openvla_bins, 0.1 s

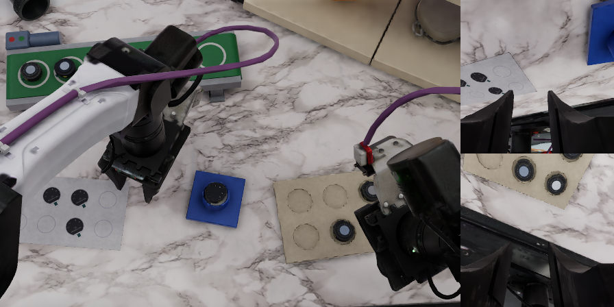R 210 126 742, -17 7 98, 87 -46 18, 43. L -130 44 831, -4 39 92, 91 39 -13, 36. Camera 853, 1 -35 -94

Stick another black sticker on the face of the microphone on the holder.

128 128 128 128 128 128 131 117 128 131 128 125 119 108
